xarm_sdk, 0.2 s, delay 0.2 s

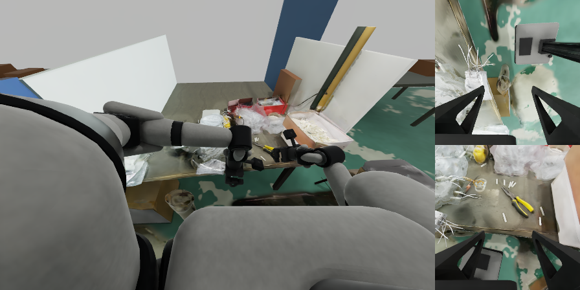R 477 -253 146, 68 15 -72, 21 -98 0, 89. L 339 3 157, 0 0 -100, -100 5 0, 89. Base. Camera 66 62 629, 70 1 -72, 0 -100 -1
right.set_servo_cartesian([477.4, -253.4, 146.2, -180.0, -43.9, 12.1])
right.set_gripper_position(844)
left.set_servo_cartesian([339.3, 3.3, 156.9, -179.9, -0.1, -92.9])
left.set_gripper_position(840)
base.move(0.0, 0.0, 0.0)

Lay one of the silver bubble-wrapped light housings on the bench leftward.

right.set_servo_cartesian([477.5, -253.4, 146.2, -180.0, -43.9, 12.1])
left.set_servo_cartesian([339.2, 3.0, 156.9, -179.9, -0.1, -92.9])
base.move(19.4, 3.0, 0.0)
